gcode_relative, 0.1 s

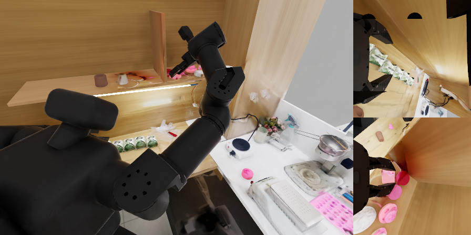R 626 -11 472, 19 69 -70, 96 -26 0, 47. L 372 333 117, 77 -24 -59, -27 -96 3, 108. Camera -157 -373 799, 74 33 -58, 41 -91 0

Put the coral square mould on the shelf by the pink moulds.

T1 G91 G1 X0.0 Y0.0 Z0.0 A0.0 B0.0 C0.0 S3.5
